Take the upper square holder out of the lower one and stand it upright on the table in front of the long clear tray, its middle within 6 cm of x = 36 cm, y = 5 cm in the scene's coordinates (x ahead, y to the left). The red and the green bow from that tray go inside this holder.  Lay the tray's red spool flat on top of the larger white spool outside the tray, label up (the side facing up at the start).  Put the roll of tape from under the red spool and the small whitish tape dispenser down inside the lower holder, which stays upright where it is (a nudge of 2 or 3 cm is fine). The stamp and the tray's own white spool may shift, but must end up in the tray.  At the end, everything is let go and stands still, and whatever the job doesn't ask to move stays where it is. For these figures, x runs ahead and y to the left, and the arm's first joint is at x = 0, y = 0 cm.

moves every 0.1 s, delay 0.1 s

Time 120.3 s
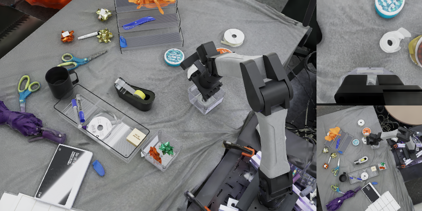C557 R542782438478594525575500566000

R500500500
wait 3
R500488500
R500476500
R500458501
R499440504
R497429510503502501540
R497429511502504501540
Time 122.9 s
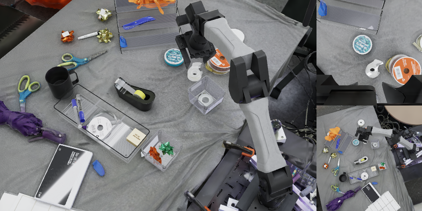C557 R534765465486594530593502538067

R505525507499505497500
R505525507499505497500
R504524508500505498500
R504521510501505498500
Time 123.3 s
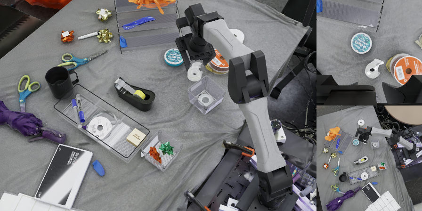C557 R534768465487595528593502537067

R503518511502505498500
R504518510502504498500
R504517509501504498500
R504516508501504498500
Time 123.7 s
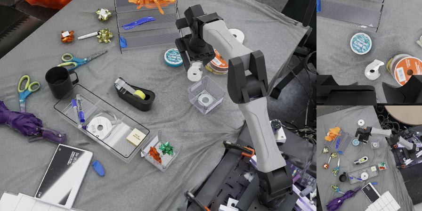C557 R534769465487595528593502537067

R505515507501504498500
R504515507501504498500
R504513506501504498500
R504509504500503499500
